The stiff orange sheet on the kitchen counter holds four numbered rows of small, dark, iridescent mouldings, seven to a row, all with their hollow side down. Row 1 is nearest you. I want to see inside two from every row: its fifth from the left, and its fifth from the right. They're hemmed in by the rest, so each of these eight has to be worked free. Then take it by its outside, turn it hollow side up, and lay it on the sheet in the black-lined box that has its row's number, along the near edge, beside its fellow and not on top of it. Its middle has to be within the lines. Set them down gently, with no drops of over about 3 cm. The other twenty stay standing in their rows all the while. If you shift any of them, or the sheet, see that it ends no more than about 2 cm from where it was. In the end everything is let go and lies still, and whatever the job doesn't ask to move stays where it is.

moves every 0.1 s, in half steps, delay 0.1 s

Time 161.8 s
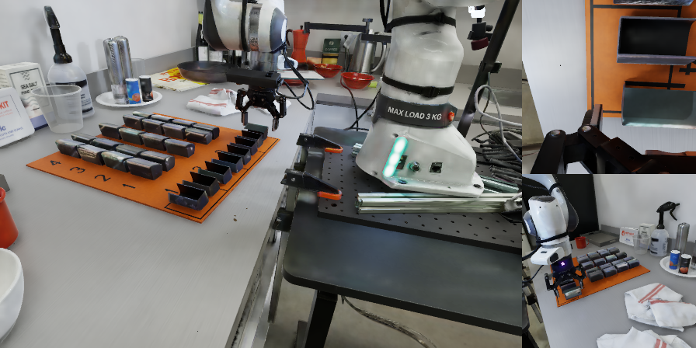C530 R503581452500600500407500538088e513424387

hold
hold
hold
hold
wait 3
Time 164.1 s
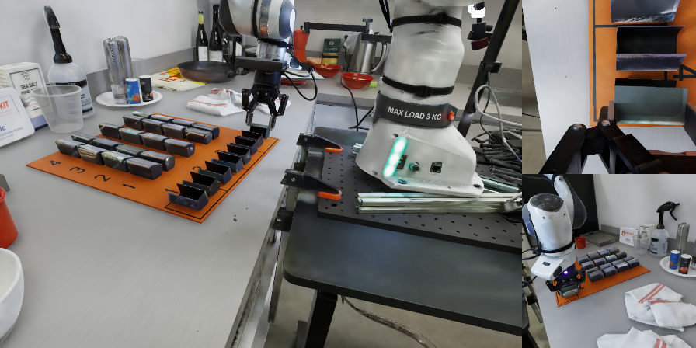C530 R503578451487594468409502541064e517424400

R487506494448494526490
R489514491449492525490
R492520491448492524490
R494522489448492524490
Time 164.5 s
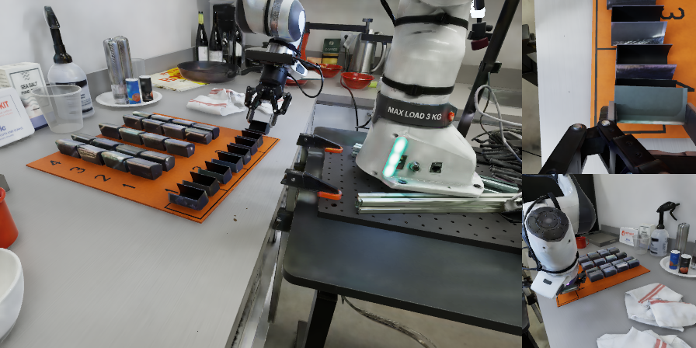C530 R503576450475580445409501541064e518429412

R492524491446492525490
R494526492446494525490
R492528493452494525490
R493530496456494523490
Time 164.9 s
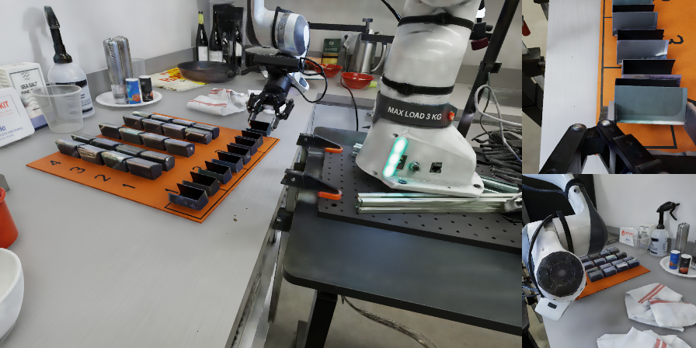C530 R504577448469560427409502541064e518439425

R490528496471494518490
R487522499481494513490
R484516500491494511490
R483508498495494509490
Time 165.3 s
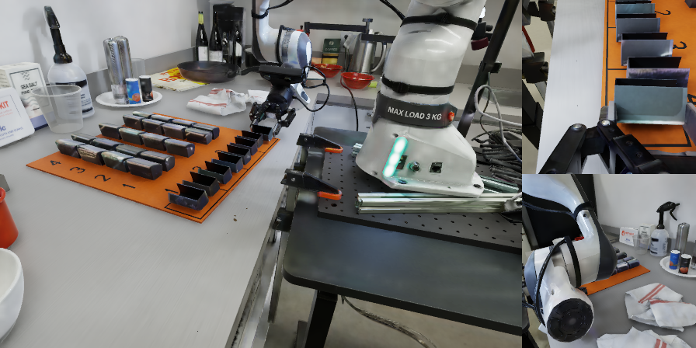C530 R505581447466548419408502540064e518449434

R483506498496494507490
R486504498496496507490
R487504497496496507524
R489504498496496507524
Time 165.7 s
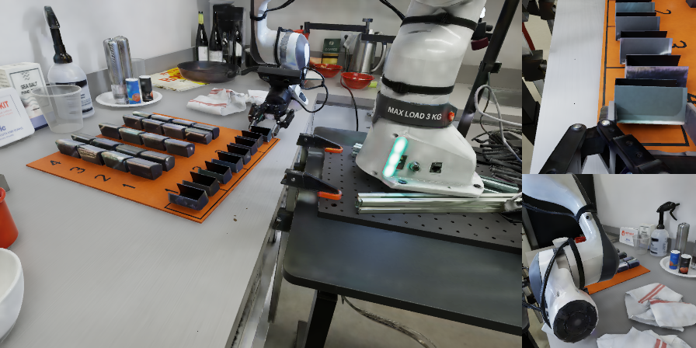C530 R504581447467548419408502539064e518451435

R489504498496498507524
R489504498496498507515
R489504498496498507506
R489506498496498507500
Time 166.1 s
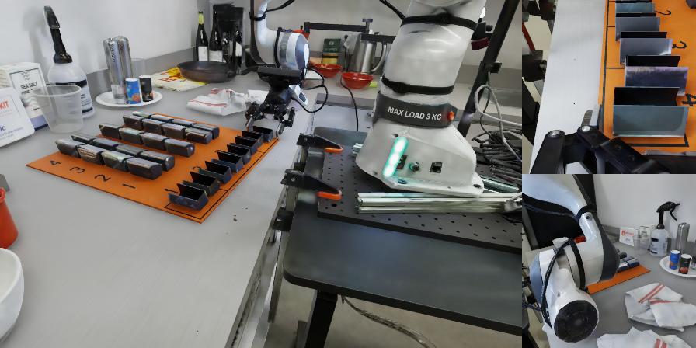C530 R504581447467547418408502539088e518451435

R492504501498498506500
R496504502
hold
hold
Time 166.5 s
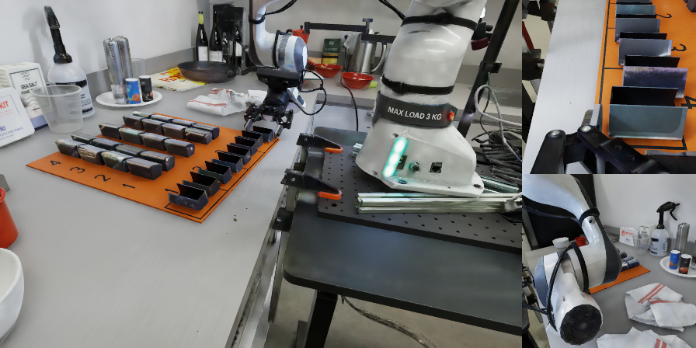C530 R503582447467545417407500537088e518453436

R497498500
R497496500
R496498499
R496498499
R496498499
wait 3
R497478500
R498458499
R498418499
R504386498
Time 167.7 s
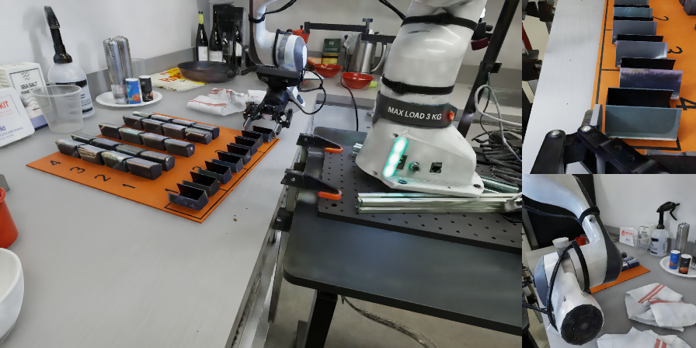C530 R502580448466544417407498537088e518451435

R510362495
R512350489500500494500
R512358486501500493500
R513370482501500493500
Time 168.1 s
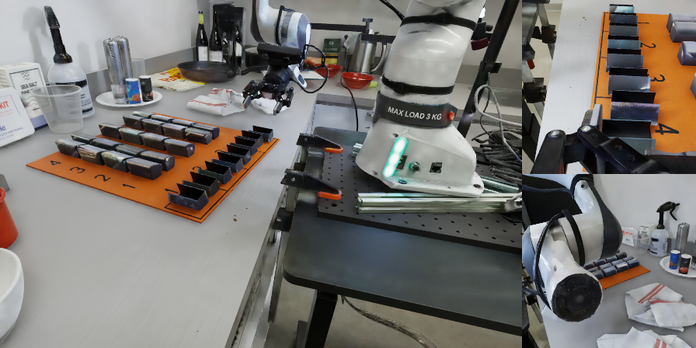C530 R501563449465544418407497538088e522441431

R513412479498500493500
R514450478498500493500
R516480479498500493500
R519496482498498493500
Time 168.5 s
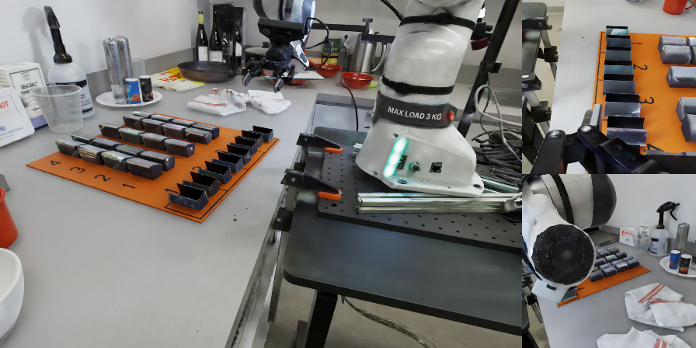C530 R501550449464545418408496539088e527430426

R517502486499498492500
R515500489499496492500
R511500494501498493500
R505498497
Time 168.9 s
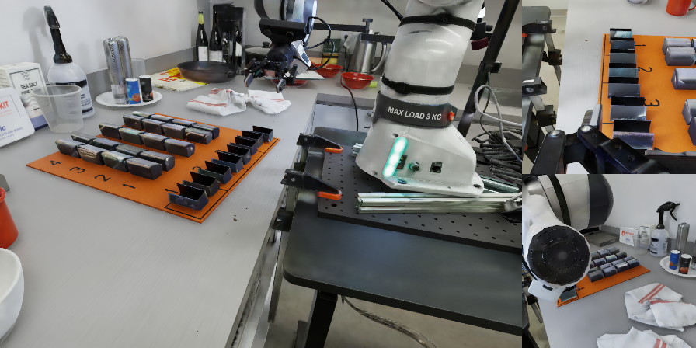C530 R502550447465544417408499538088e527430425

R503498500
hold
hold
hold
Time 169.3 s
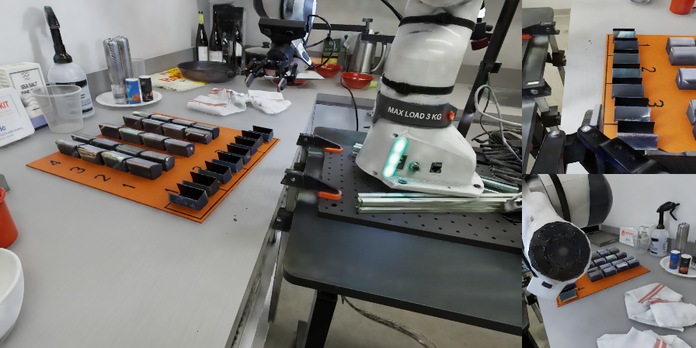C530 R503549447466545417407500538088e527429424

hold
hold
hold
hold
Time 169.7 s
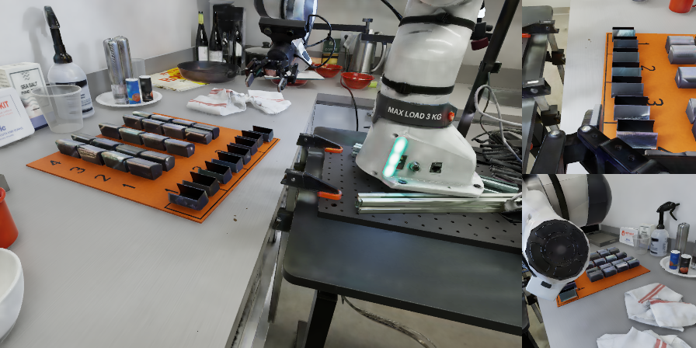C530 R503549447466546418408500538088e527429424

hold
hold
hold
hold
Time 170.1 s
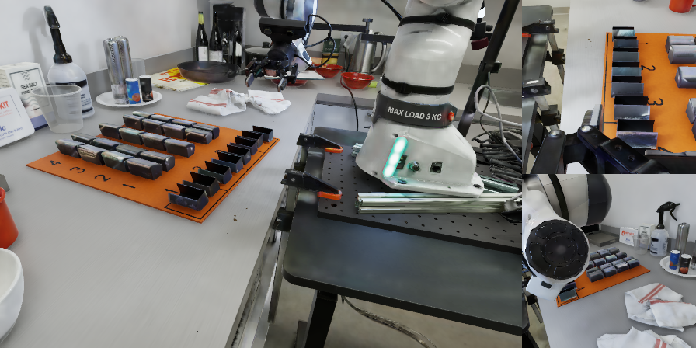C530 R503549447466546418408500538088e527429424

hold
hold
hold
hold
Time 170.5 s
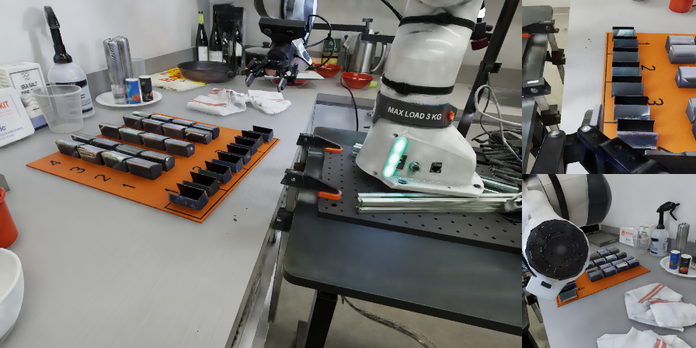C530 R503549447466546418408500538088e527429424

hold
hold
hold
hold
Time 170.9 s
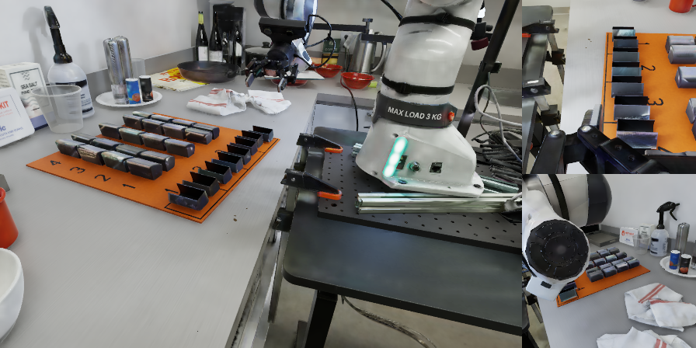C530 R503549447466546418408500538088e527429424

done
